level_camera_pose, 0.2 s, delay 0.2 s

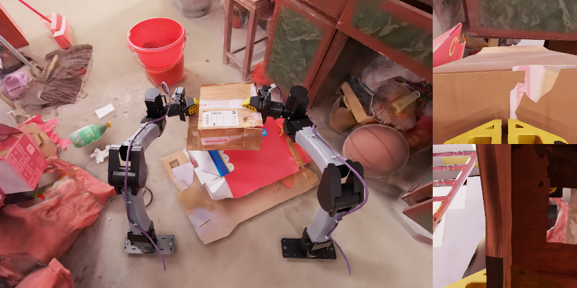R 89 607 543, -98 0 21, -1 100 -3, 3. L -87 682 616, 97 3 24, 1 -100 6, 0. Camera 966, -2 85 53, 100 2 0
R522652386402500521499600497003 L478671404597503524501400506000

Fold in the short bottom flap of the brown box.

R522652386402500520499600497000 L473666402597501524501400503000
